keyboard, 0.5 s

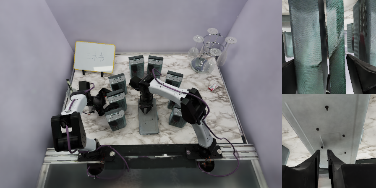R 32 871 384, 2 100 -1, 99 -2 -12, 17. L -154 822 431, 66 70 27, -35 -4 94, 83. Camera 940, 1 87 50, 100 -1 0

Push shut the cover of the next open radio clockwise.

L> f8 s3 k1 x1
